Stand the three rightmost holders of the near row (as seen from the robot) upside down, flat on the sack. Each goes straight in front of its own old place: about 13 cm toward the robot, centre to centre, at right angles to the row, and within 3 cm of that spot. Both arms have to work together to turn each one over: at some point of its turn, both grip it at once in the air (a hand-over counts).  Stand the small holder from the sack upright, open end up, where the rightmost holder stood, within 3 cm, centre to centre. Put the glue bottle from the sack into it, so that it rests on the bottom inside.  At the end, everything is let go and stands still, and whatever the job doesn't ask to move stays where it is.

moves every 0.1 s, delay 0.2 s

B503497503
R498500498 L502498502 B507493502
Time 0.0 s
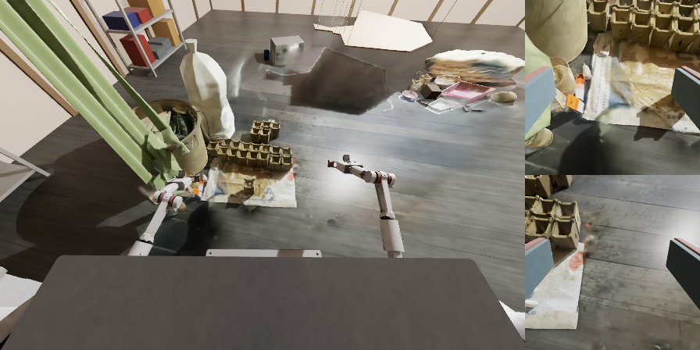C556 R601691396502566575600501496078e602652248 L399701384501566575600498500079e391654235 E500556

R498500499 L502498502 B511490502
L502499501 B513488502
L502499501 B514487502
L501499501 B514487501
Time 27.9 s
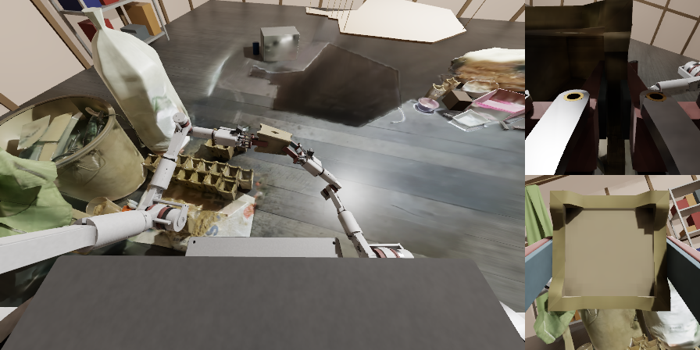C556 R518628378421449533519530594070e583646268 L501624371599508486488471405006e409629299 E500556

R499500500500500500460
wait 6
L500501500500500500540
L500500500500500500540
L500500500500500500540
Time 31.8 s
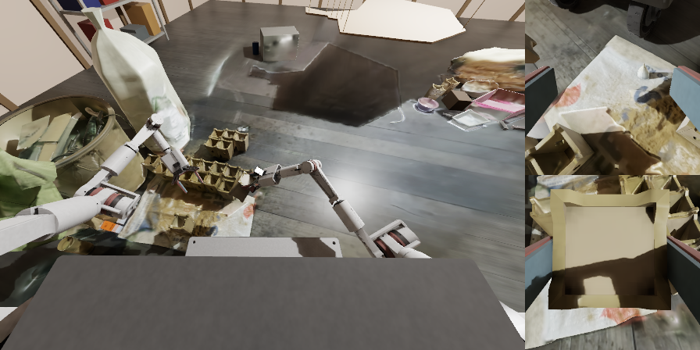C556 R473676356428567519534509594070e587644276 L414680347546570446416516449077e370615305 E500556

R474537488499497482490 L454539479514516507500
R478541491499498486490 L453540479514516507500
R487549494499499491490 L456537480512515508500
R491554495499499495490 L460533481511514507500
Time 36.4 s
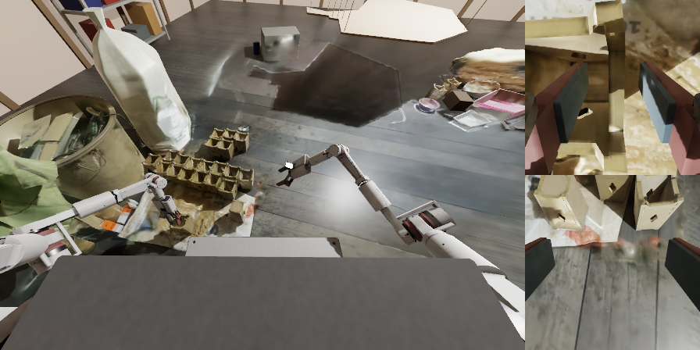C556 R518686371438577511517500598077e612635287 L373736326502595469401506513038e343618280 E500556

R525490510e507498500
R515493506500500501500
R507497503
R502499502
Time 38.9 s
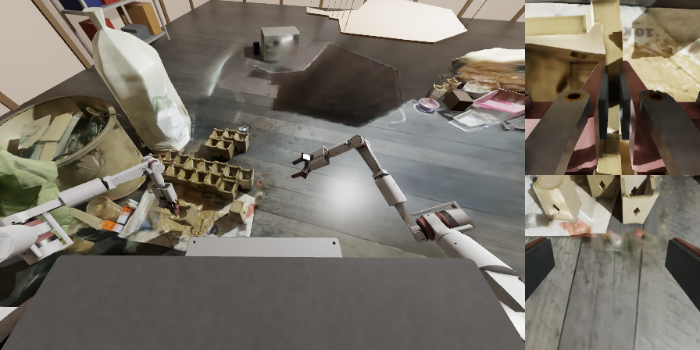C556 R533680376434574510515500599077e619632288 L384710331502595468401505509006e340611285 E500556

L542479521500482500495
L547487523500478499495e526515512
L550492524501475499495e529518509
L552494523501475499495
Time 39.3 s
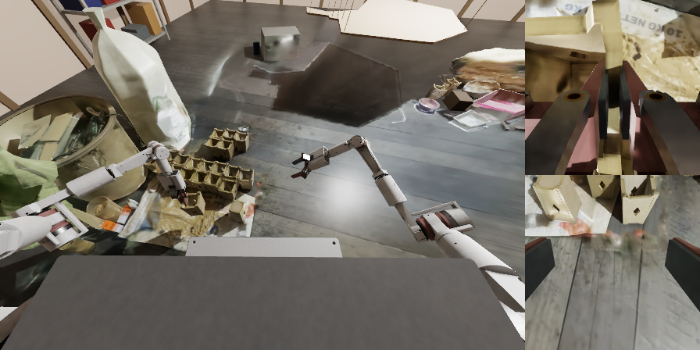C556 R533680376434574510515500599077e619632288 L401698339509595470401505485006e346611292 E500556

L551495522500475499495
L551495523500474499495
L552495523500474500495
L552494523500475500495
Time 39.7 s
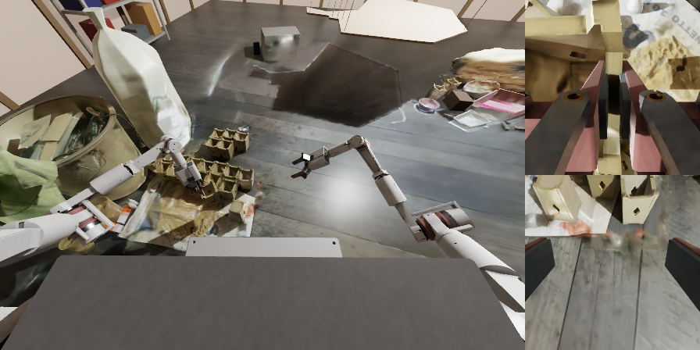C556 R533680376434574510515500599077e619632288 L420695347519595476413505451006e357617295 E500556

L551494523500475499495
L550495523500474499495
L551495522500474500495
L547501519500478500495
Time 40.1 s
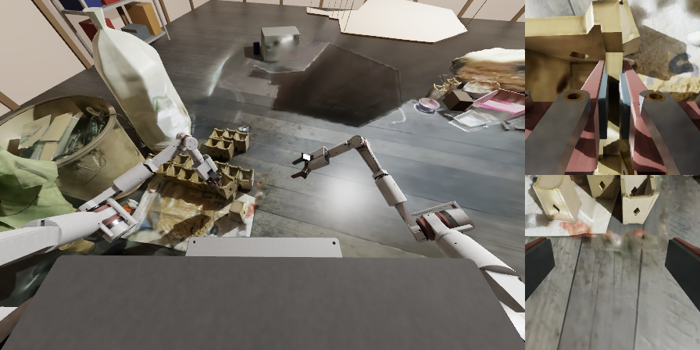C556 R533680376434574510515500599077e619632288 L445693358528595487445505417006e373623299 E500556

L541508518501481499495
L531521513500485499495
L523533508500489500495
L512546503500494500495e522513490
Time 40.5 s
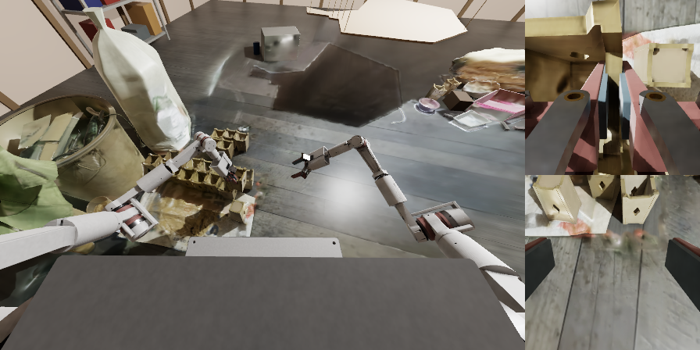C556 R533680376434574510515500599077e619632288 L463694367531595497474506404006e386626301 E500556

L506555499499498500495
L502555497
L501552498
L500544499
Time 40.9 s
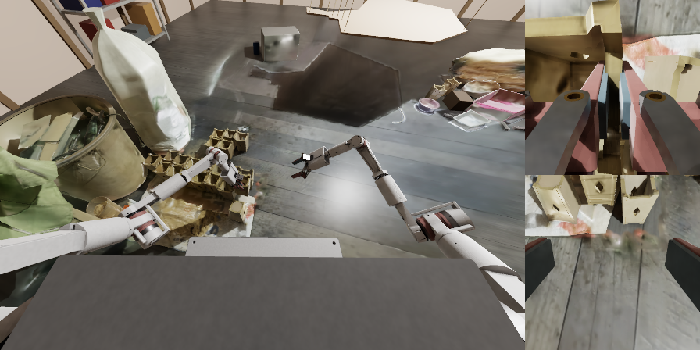C556 R533680376434574510515500599077e619632288 L469714369531595500485505401006e395631297 E500556

L500537498
L501526498
L500517499
L500510501
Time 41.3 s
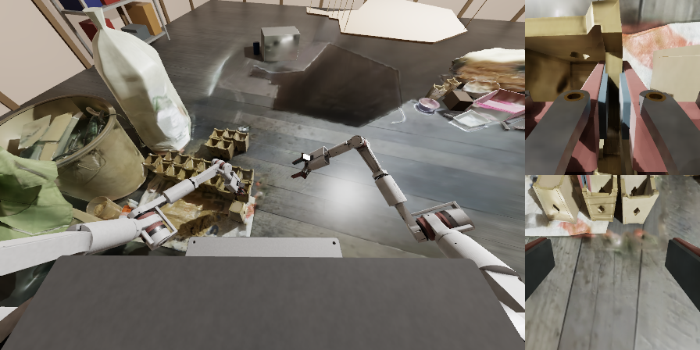C556 R533680376434574510515500599077e619632288 L469735368530595500485505401006e402632297 E500556

L501505500
L500500500
L500500500500500500495 B500500500
L498501498
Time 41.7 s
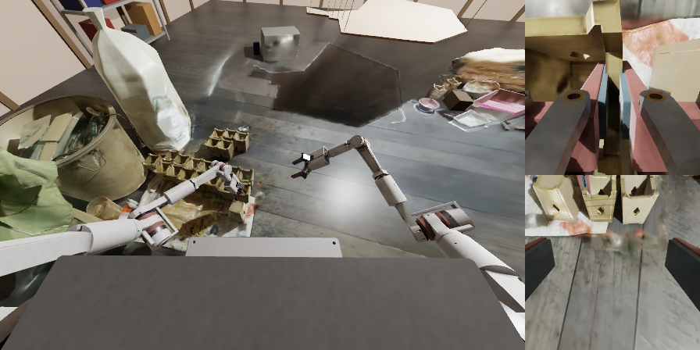C556 R533680376434574510515500599077e619632288 L468736368530595500485505401006e402632296 E500556

hold
hold
hold
hold
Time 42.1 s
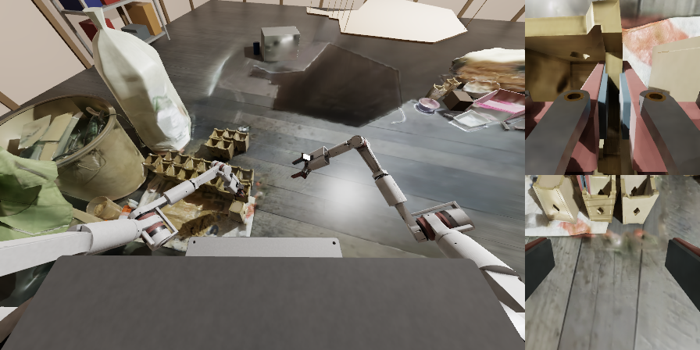C556 R533680376434574510515500599077e619632288 L467736368530595500486505401006e402632296 E500556

L502500501
L503500502500501499495
L503501502
L504500503501500500495
L500500500500500500495
L500500500
L501499502
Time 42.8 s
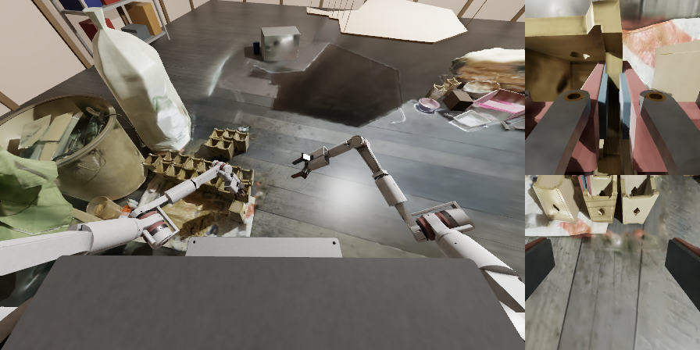C556 R533680376434574510515500599077e619632288 L468737369531595500485505401006e403632297 E500556

hold
hold
hold
L500502500
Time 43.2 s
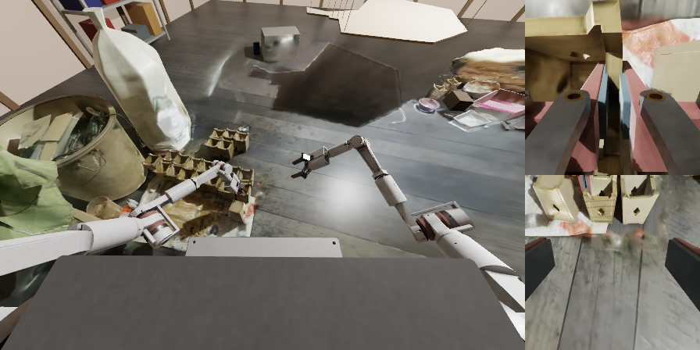C556 R533680376434574510515500599077e619632288 L468737369530595500485504401006e403631297 E500556

L500504500
L501503500
L500500500
L500500500
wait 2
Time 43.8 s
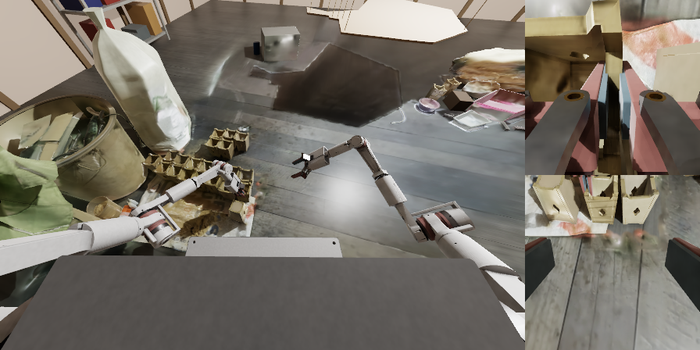C556 R533680376434574510515500599077e619632288 L469737369531595500485505401006e404631298 E500556

L500501500500500500540
L500501500500500500540
L500500500500500500540
L500500500500500500540
L500501500500500500531
L500500500500500500518
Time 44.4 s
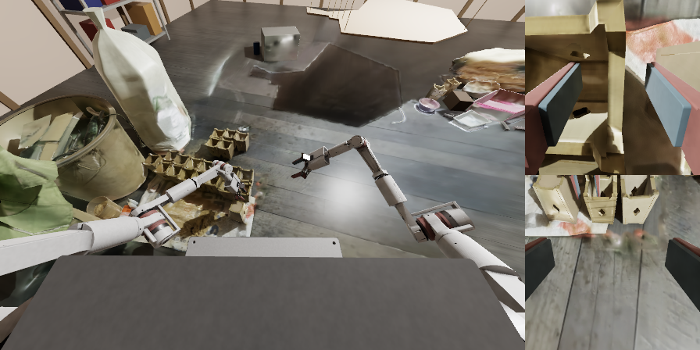C556 R533680376434574510515500599077e619632288 L469737369531595500485505401053e404631298 E500556

L500500500500500500505
hold
hold
hold
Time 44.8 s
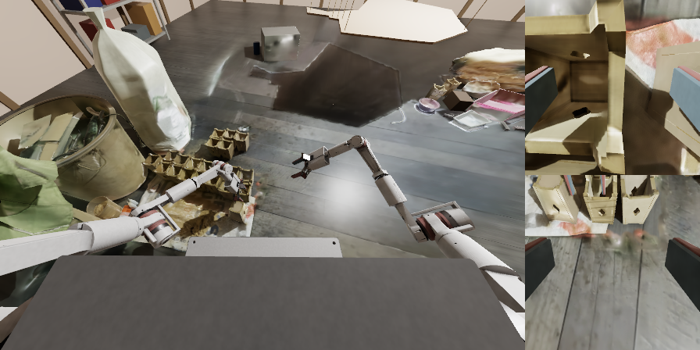C556 R533680376434574510515500599077e619632288 L469737369531595500485505401077e404631298 E500556

L500496500
L500491500
L500480500
L500472500
L497466496500503500500
L494462491500505500500
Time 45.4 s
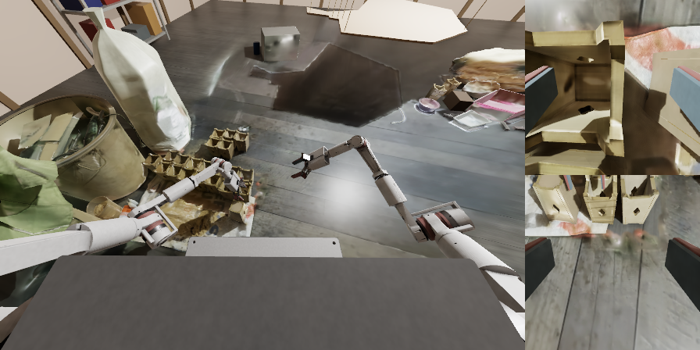C556 R533680376434574510515500599077e619632288 L469730369531595500485504401077e401632297 E500556

L488468483501509501500
L483475474501513502500
L477487464501518502500
L473496457501523502500
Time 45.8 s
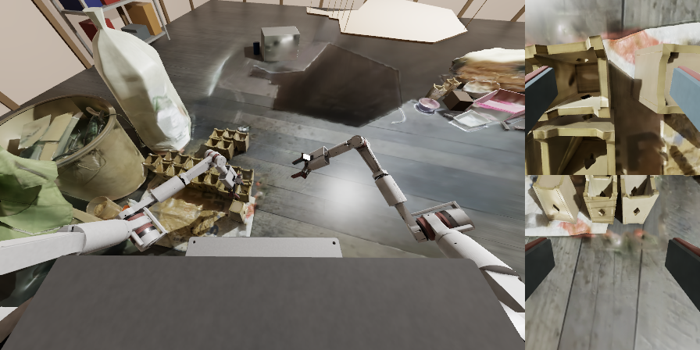C556 R533680376434574510515500599077e619632288 L465715363530595497474505404077e391632295 E500556

L469502451500524503500
L468503450501525503500
L468504449501525503500
L468505448500525503500
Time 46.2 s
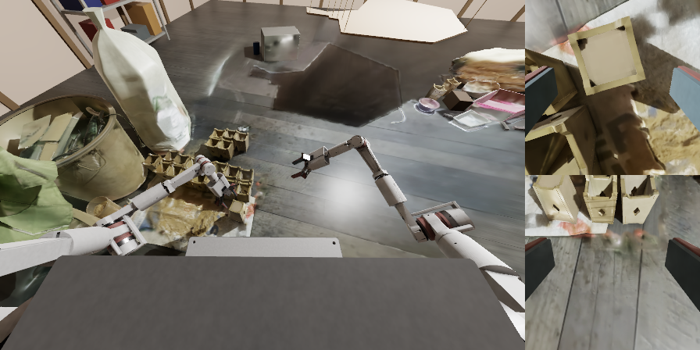C556 R533680376434574510515500599077e619632288 L453713344524596489442505419077e377633289 E500556

L469504450500524503500e476504476
L470504453500523503500e480506473
L478504460500519502500
L481503469501515502500
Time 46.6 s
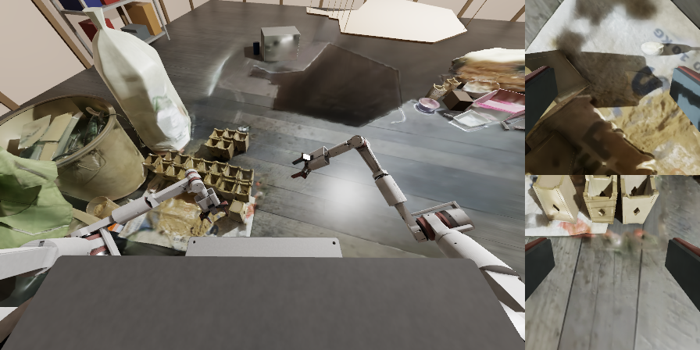C556 R533680376434574510515500599077e619632288 L439714322513597482415502447077e364633281 E500556

L487502479500510502500
L491501486500506501500e502509484
L496500494e505511485
L501501497
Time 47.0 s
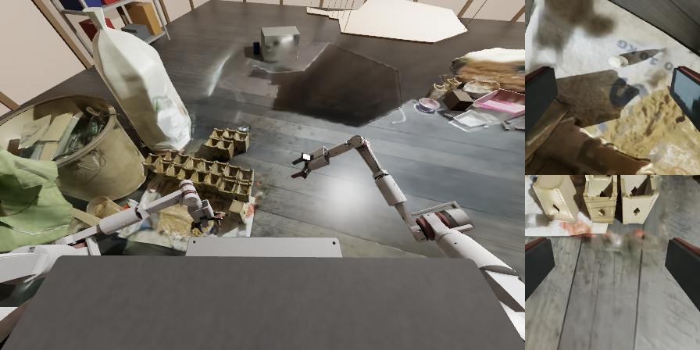C556 R533680376434574510515500599077e619632288 L431715311506598480406499466077e358633275 E500556

hold
hold
L501507500499500500460
L500512500499500500460
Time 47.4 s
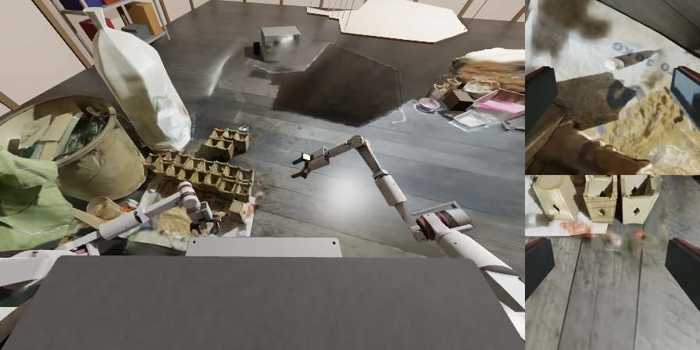C556 R533680376434574510515500599077e619632288 L431715309506598480406500467077e359635271 E500556

L500523500500499500468
L500533500500499500487e514514486
L500538496e517516484
L503540494
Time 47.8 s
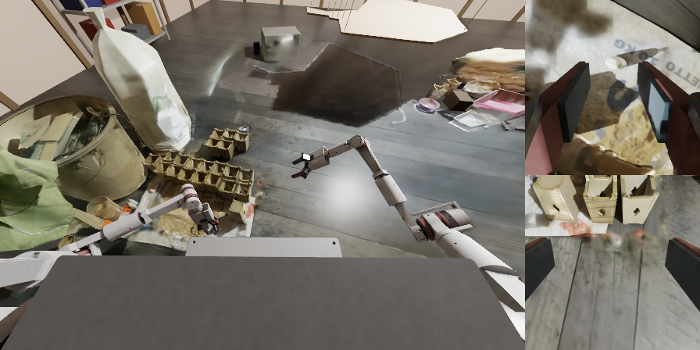C556 R533680376434574510515500599077e619632288 L431720310507598480406500466036e360636271 E500556

L502534494
L502529494
L502520495
L501512496e510507492
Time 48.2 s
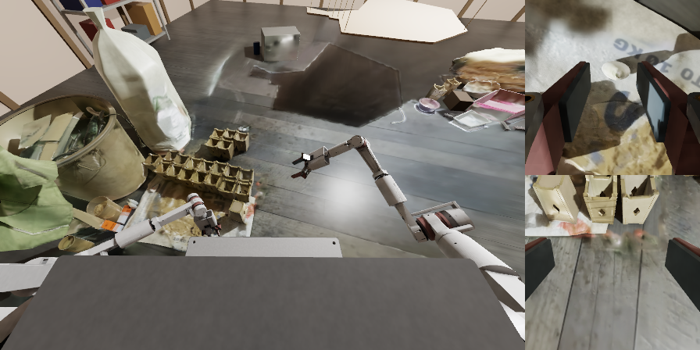C556 R533680376434574510515500599077e619632288 L432738309507598480406500466035e366641265 E500556

L500505499e508506493
hold
hold
hold
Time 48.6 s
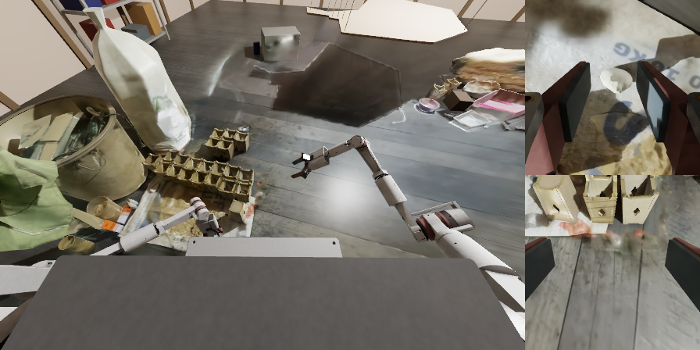C556 R533680376434574510515500599077e619632288 L432742307507598480406499466035e369643263 E500556

hold
L499500500500500501465
L499500500500501501465
L499501500500500500478
hold
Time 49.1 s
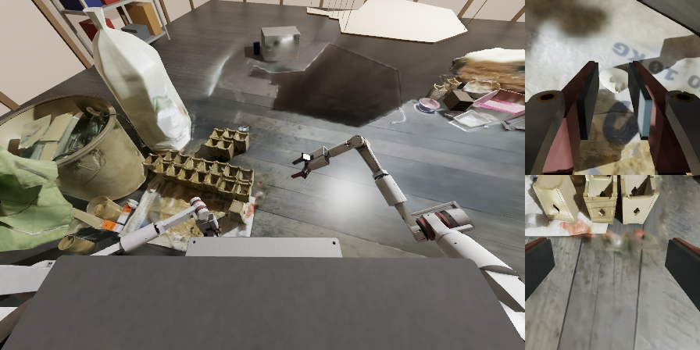C556 R533680376434574510515500599077e619632288 L432742307506598480406499466013e369643263 E500556

L498499500
L499498501
L500489502
L500479503e499500499
L501466506e497498502
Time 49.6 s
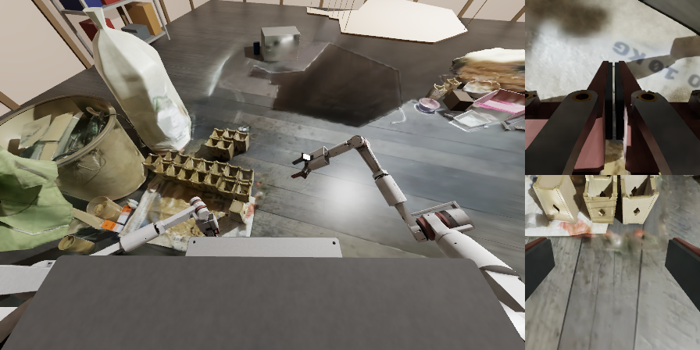C556 R533680376434574510515500599077e619632288 L432741307506598480406499466001e369643263 E500556

L503457507
L502448509
L503441510
L505447515501497500499
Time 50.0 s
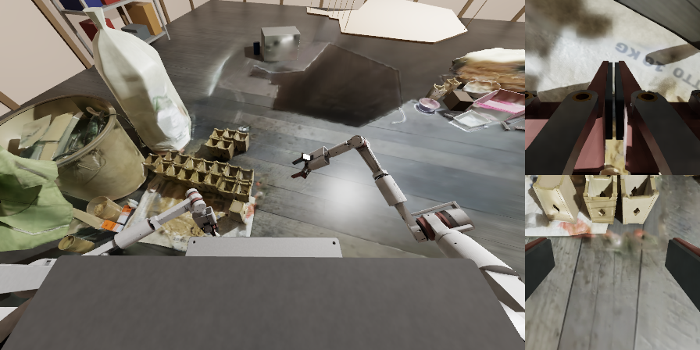C556 R533680376434574510515500599077e619632288 L433725309506598479406499466001e368642265 E500556

L507455518501493500499
L511468522501487500500
L514478527501483500499
L516489530500479500499
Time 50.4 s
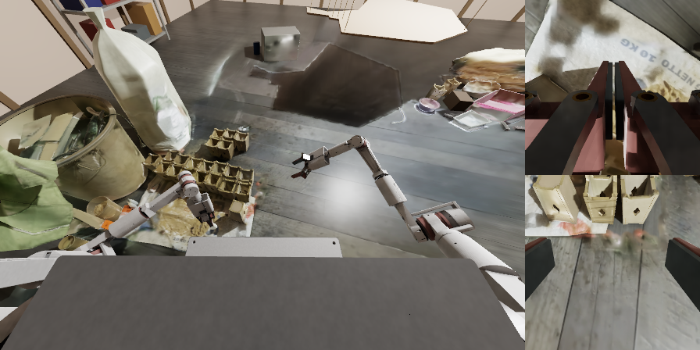C556 R533680376434574510515500599077e619632288 L435704315508598480409499458001e369639272 E500556

L519497534501475500499
L519500534501473500500
L519501533500473500499
L519501533500473500500
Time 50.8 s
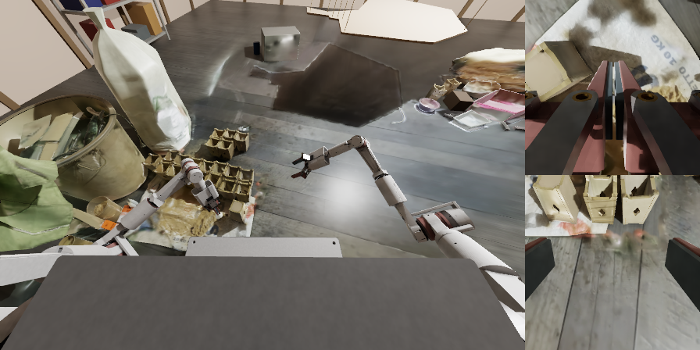C556 R533680376434574510515500599077e619632288 L442700329514598485430499429001e379641276 E500556

L520501534500473500499
L520501534500474500500e527499511
L519501534500474500500e526498511
L518501534500473500500
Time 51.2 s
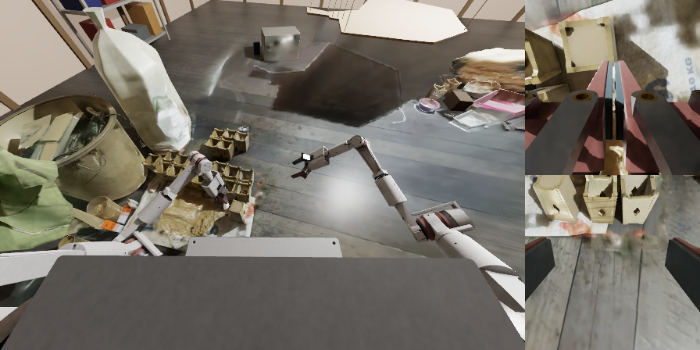C556 R533680376434574510515500599077e619632288 L451701343519598492466499406001e391642279 E500556

L519501533500473500500
L520501533500474500500
L520501533500474500500
L519500533500474500500
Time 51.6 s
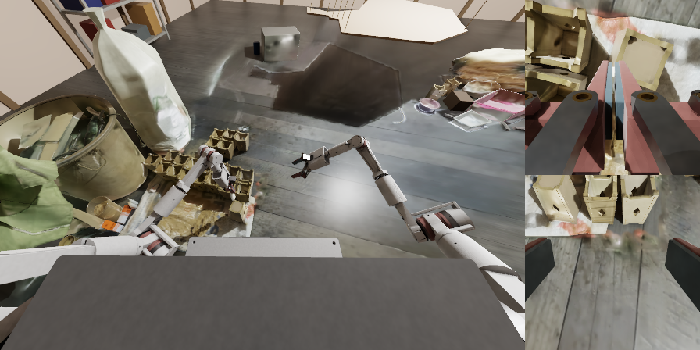C556 R533680376434574510515500599077e619632288 L459701357520598500503499400001e402641283 E500556

L519501532500475500500
L516500526500480500500e513488516
L513500520500484500500e504489516
L506500515501489501500
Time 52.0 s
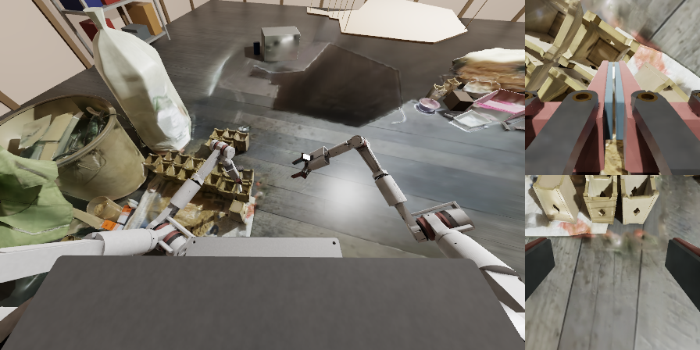C556 R533680376434574510515500599077e619632288 L468702373518598509546499411001e416637288 E500556

L504500508500494501500
L502500504
Le495498504
Le494499503
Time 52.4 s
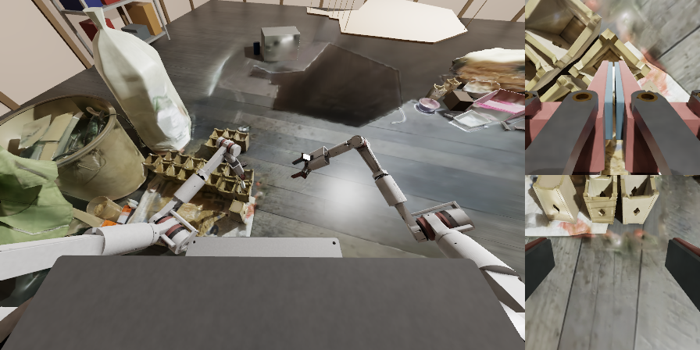C556 R533680376434574510515500599077e619632288 L471702379516598512559500419001e418634292 E500556

hold
hold
hold
L500505500
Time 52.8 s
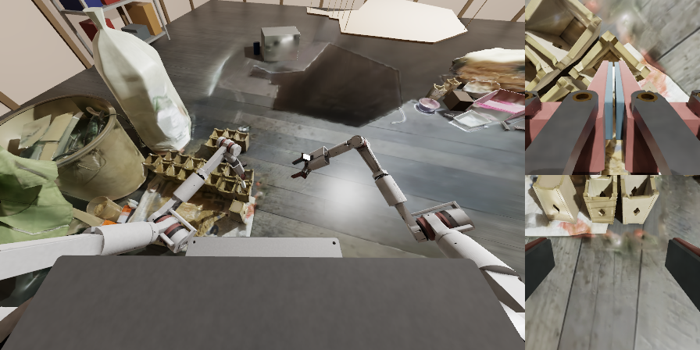C556 R533680376434574510515500599077e619632288 L471702379516598512559500419001e417634293 E500556

L500510501
L499520501
L499530501e490500503
L499538500500500499500e489499504
L496543500
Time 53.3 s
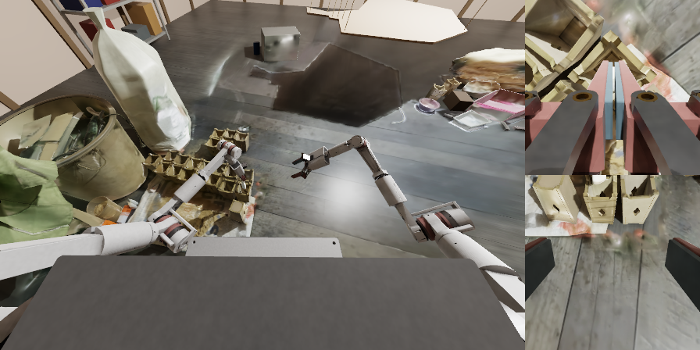C556 R533680376434574510515500599077e619632288 L472708380517598512559500419001e417634293 E500556

L498544499
L499543499
L500537499
L500530499
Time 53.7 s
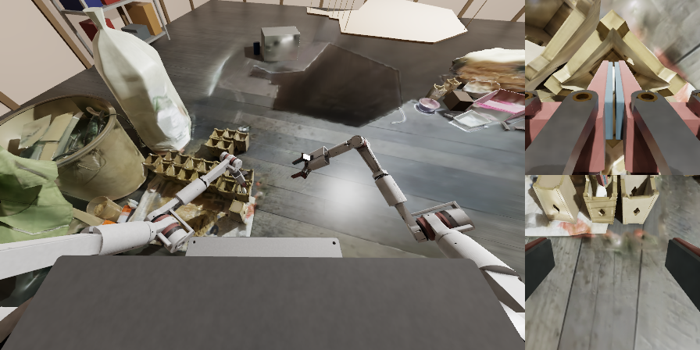C556 R533680376434574510515500599077e619632288 L471727380517598513559500420001e415633294 E500556

L500522499e501492510
L499516499e499492510
L498510501
L499506500
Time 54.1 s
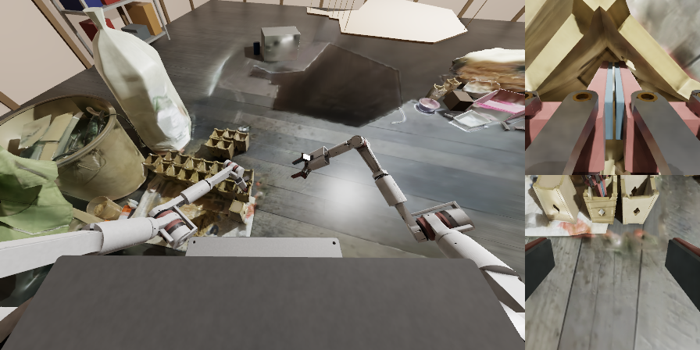C556 R533680376434574510515500599077e619632288 L472738379518598512559499420001e418631297 E500556

L500503500
hold
hold
hold
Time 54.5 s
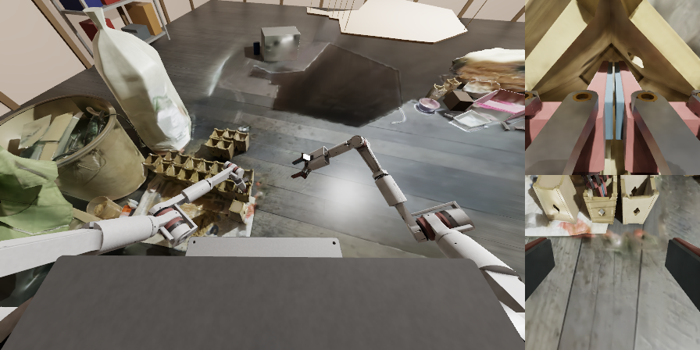C556 R533680376434574510515500599077e619632288 L471741380517598512559500419001e418630298 E500556

L499500500500500500514
L500500500500500500511
L500501500500500500508
hold
hold
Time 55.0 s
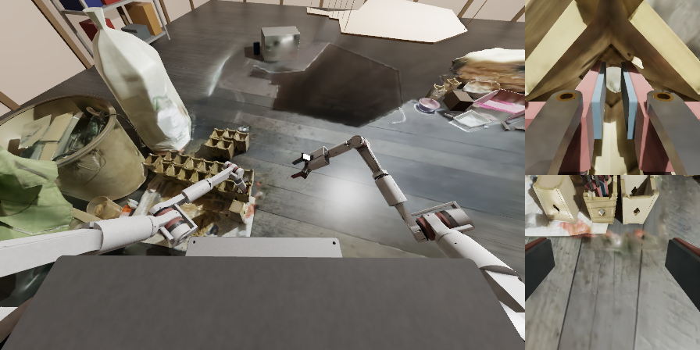C556 R533680376434574510515500599077e619632288 L471741380517598512559500419011e418630298 E500556

hold
L500498500
L500496500
L500486500
L499476500
L500464501
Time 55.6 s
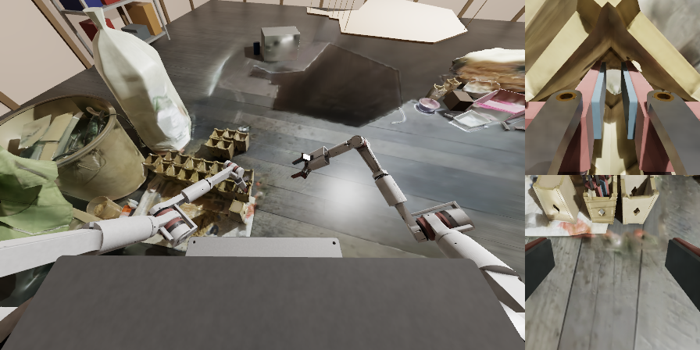C556 R533680376434574510515500599077e619632288 L471739380517598512559500419011e417630298 E500556

L500455500e481502501
L501458501e482499504
L499463501
L500474501
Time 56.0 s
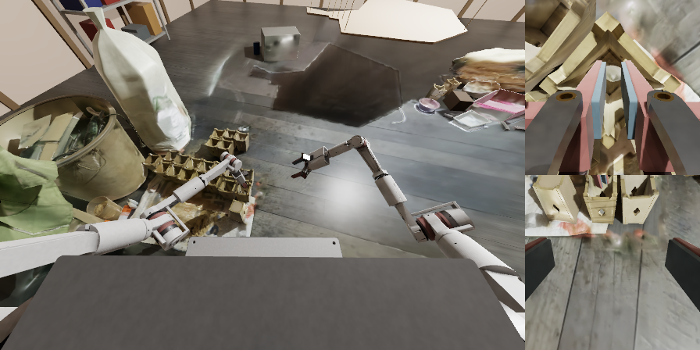C556 R533680376434574510515500599077e619632288 L471723380517598512559499420011e411632296 E500556

L500484502
L500493501
hold
hold
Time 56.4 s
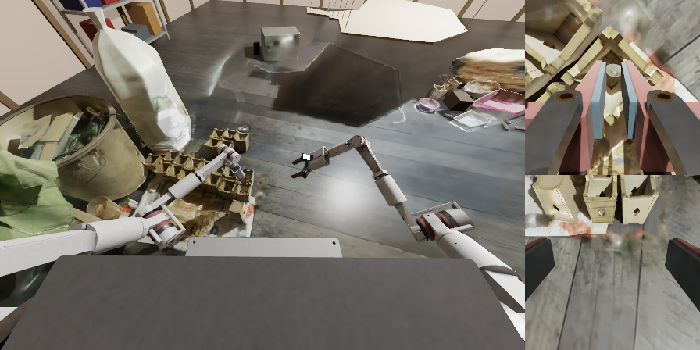C556 R533680376434574510515500599077e619632288 L471712380517598512559500419011e408631297 E500556

hold
B501505499
B503509499
B504514498
B505517498
B505518498
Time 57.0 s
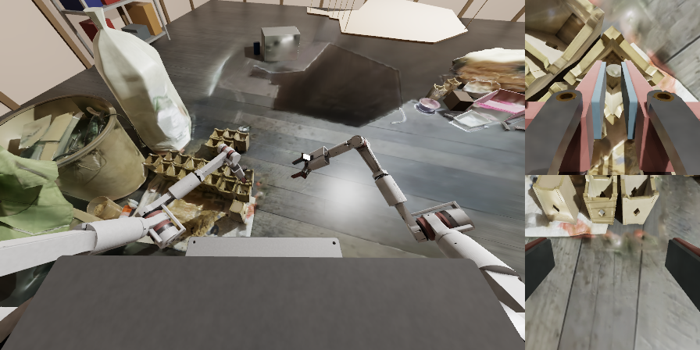C557 R536678375434574511516500599077e622631286 L475711379517598512559500419011e411630297 E500556

B505518498
B505518498
B506518498
B506518498
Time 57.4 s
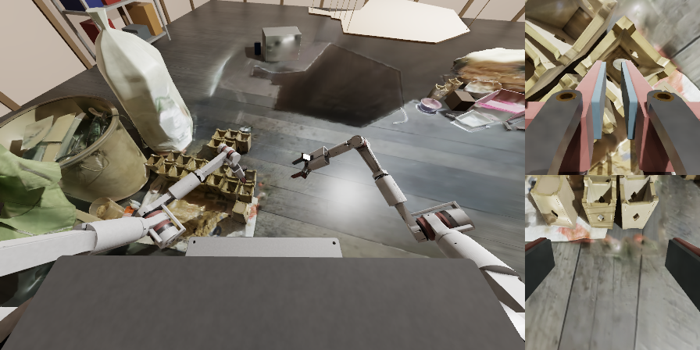C556 R536678377434574510515500599077e623631289 L475710381517598512559500420011e412630298 E500556

B506518498
B506518498
B505518498
B505518498
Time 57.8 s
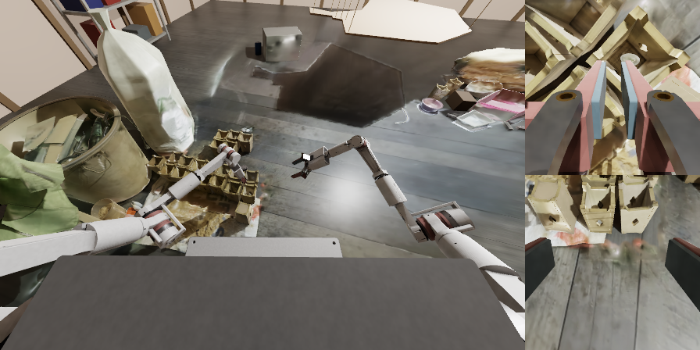C556 R531676381434574510516500599077e617628293 L470708385517598512559500419011e407627302 E500556

B505518498
B506518497
B506518498
B506518498
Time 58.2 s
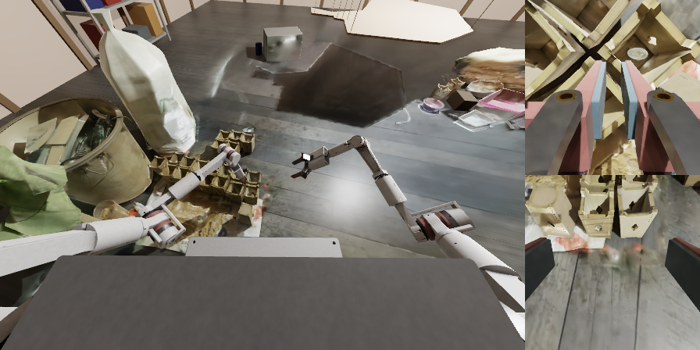C556 R535678381434574511516500599077e621631293 L473711386517598512559500419011e410630303 E500556

B505518498
B505518497
B505518497
B506518497
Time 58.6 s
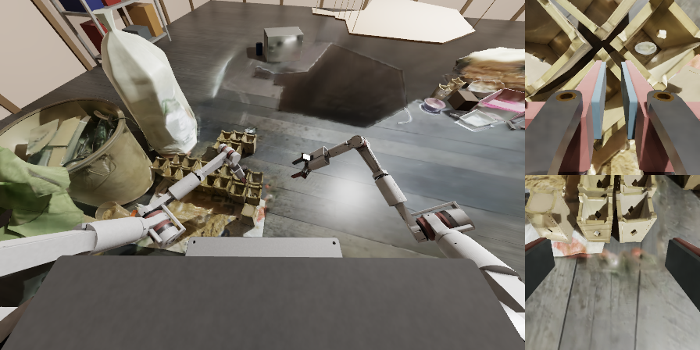C556 R531679378434574511516500599077e617632289 L469712382517598512559500419011e406631300 E500556

B506518498
B506518498
B505518498
B505518498
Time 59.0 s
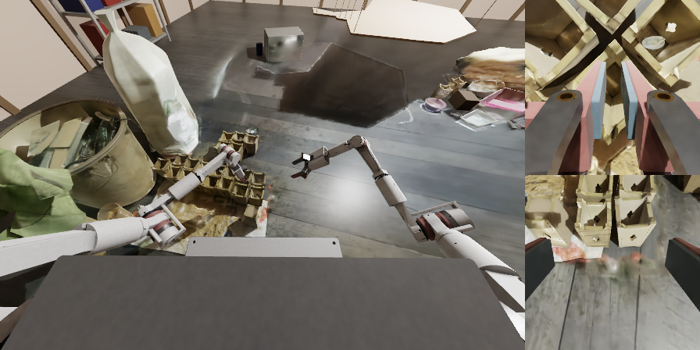C556 R535676376434574511516500599077e620629286 L473708380517598512558500419011e409628298 E500556

B505518498
B506518498
B506518498
B506518497
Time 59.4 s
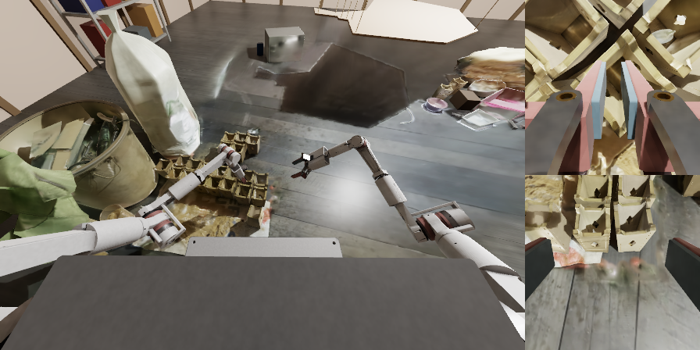C556 R536679373434574511516500599077e622631284 L475711378517598512559500419011e411630296 E500556

B505518497
B505518498
B505518498
B506518498
